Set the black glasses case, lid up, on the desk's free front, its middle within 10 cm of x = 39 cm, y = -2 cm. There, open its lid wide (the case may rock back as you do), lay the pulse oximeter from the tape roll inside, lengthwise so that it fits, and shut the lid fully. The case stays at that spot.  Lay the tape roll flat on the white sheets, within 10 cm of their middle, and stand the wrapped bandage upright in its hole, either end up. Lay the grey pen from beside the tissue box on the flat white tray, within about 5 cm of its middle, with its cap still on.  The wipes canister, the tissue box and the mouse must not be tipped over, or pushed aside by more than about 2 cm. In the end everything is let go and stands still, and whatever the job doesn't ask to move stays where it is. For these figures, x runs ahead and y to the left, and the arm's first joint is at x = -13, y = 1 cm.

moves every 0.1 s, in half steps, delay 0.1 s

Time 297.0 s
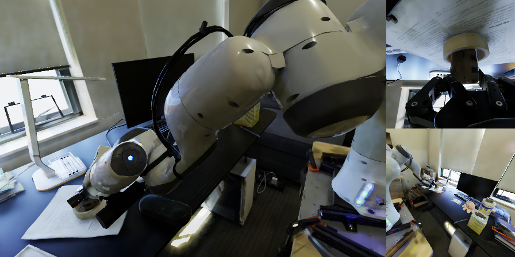C526 R407611368435564541447501415044e539512323

R490520497
R490520497
R492520497500498500529
R495520495500498500529
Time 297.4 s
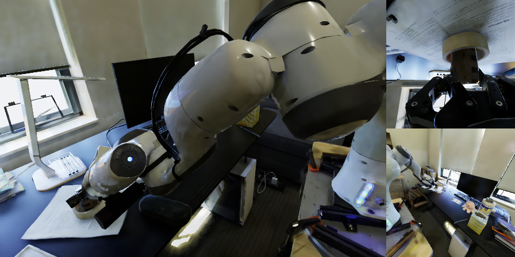C526 R406611368435563542446500416044e538513322

R498518498500498498529
R500512500500500498522
R496498500500500500512
R494486499
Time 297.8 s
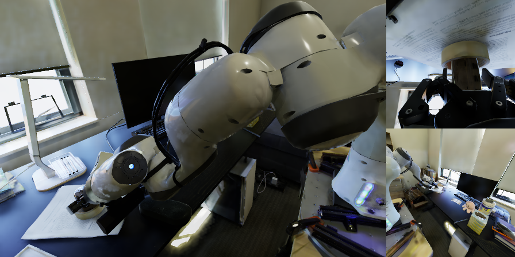C526 R406616368435564541447501415073e538517322

R496484502
R500486504
R503490504
R504492502
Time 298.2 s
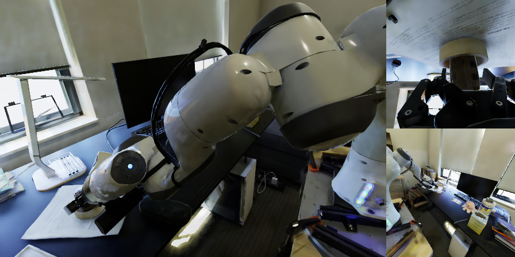C526 R405615368434563541447500415073e538517323

R504492500
R506496501
R508498501
R508502501
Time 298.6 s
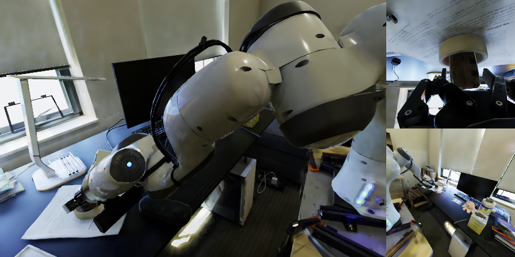C526 R404614368434563541447500415073e538516323

R510502501
R508502501
R508502499
R506502499
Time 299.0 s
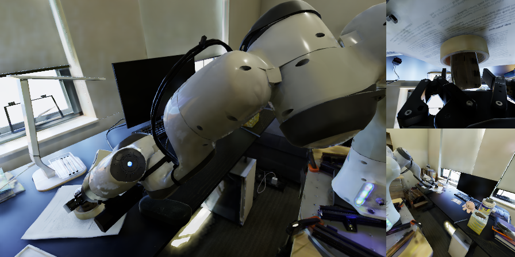C526 R405614368434563541447500415073e538516323

R504500498
hold
hold
hold
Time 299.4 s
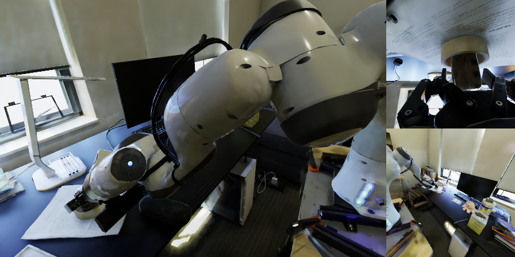C526 R406614368435564541447500415073e538515323

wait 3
R513478493
R526458485
R541434475
R552418470500500498500
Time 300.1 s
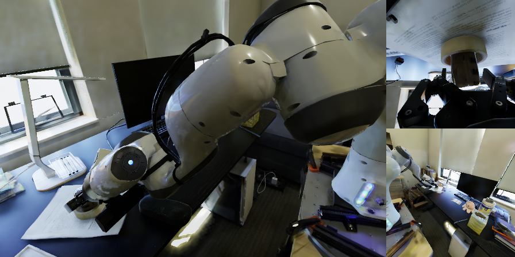C526 R407612367435564542447501415073e539512321

R570410468492498487507
R588408472485496476507
R609418481475494461513
R590430487476494465507
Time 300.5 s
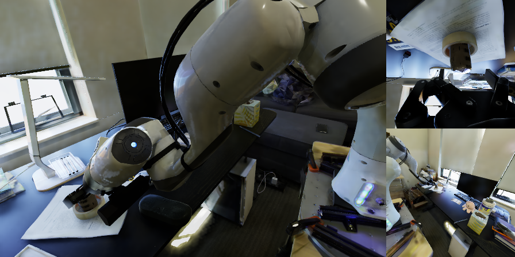C526 R416602362439569540447502415080e545498320

R594430485471492460506
R575438495478492469500
R606464493475492459500
R636486492470494448500
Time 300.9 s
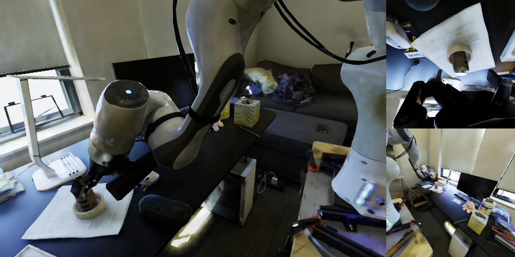C526 R428593358452583528452502412087e551475338

R662512489467494440500
R672524491465492437500
R658530497469494444500
R641532501472498450500
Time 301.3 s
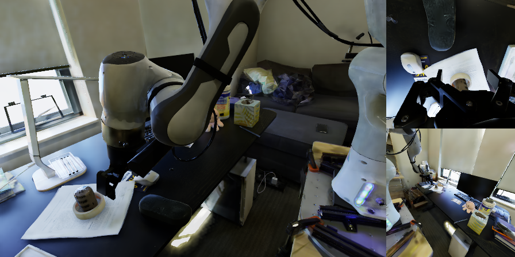C526 R450593352480597512459503409087e559464352

R602530506480502463500
R571524511485506474500
R536516516490508487500
R516510520493512493500
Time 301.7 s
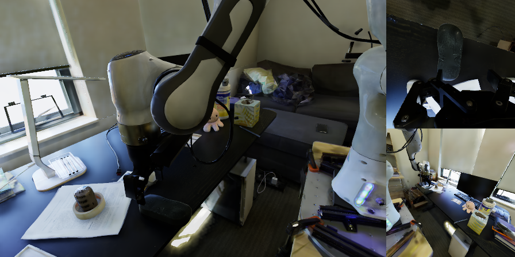C526 R467597350499600503464502407087e563461356

R501506524494512497500
R497504524496514498500
R495504526496514500500
R493504525496514500500
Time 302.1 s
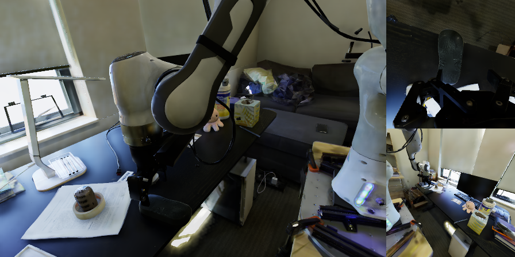C526 R469597349501600501465502406087e564461356

R493504523498512500500
R492504517498508500500
R493504507
R492504501
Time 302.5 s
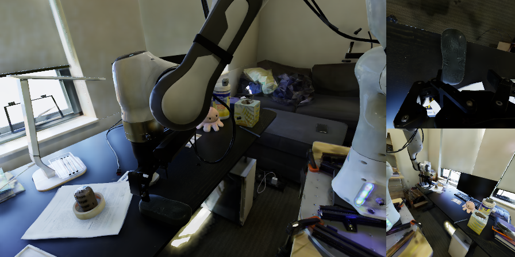C526 R469597352501600500460500408087e564461357

R492504497
R492504497
R492504497
R492504497
R494506497
R496506500
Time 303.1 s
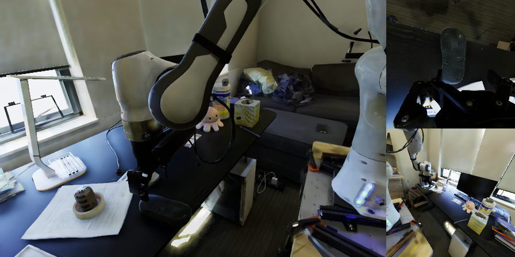C526 R469597352501600499460500408087e563461358

R498504500
hold
hold
hold
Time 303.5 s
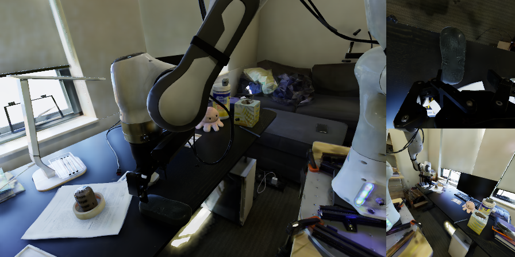C526 R468598352501600499460500408087e562462357

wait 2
R507526509
R514554518
R517582522502502502500
R515602524
R510606515
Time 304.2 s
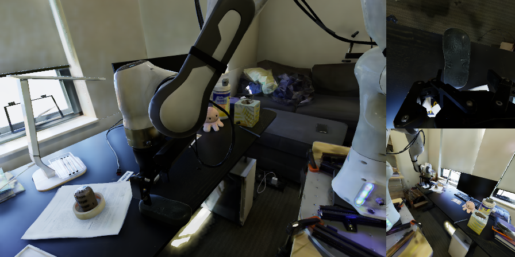C526 R470604354503600499458501409087e560464358

R505604509
R502590504503496506500
R496580502503496506500
R492564501503498506500
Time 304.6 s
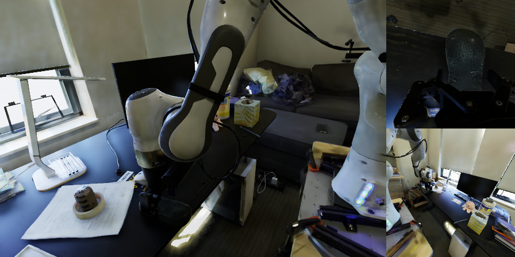C526 R472621356503600499458501409087e552471359

R488552501501498506500
R486540502501498506500
R486530502501498506500
R486526502501498506500
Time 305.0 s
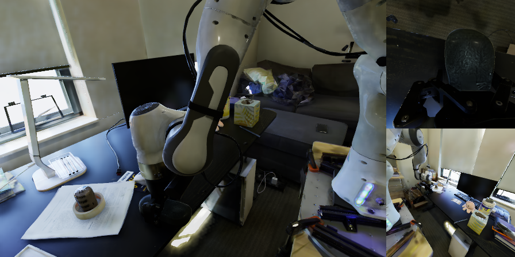C526 R473627356504600499458501409087e549475359

R488524503503498506500
R488518503503496506500
R490516501503496506500
R492516501501498506500
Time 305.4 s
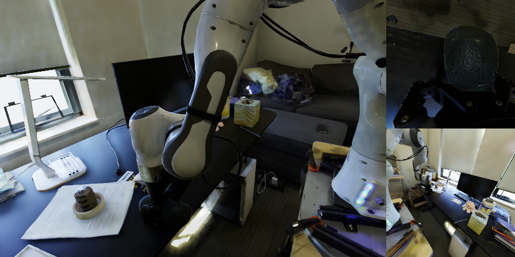C526 R472628356504600500458501409087e548476359

R492516501501498506500
R494516501501498506500
R494516501501498506500
R498516502
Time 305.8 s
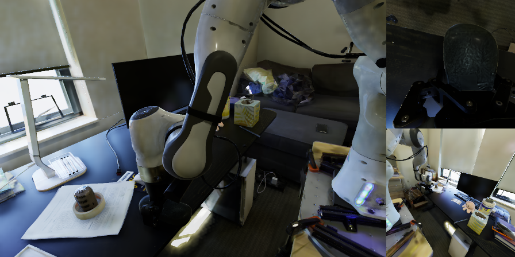C526 R471628356502600500458501409087e548477359

R502514502
R504514500
R506514501
R508514501
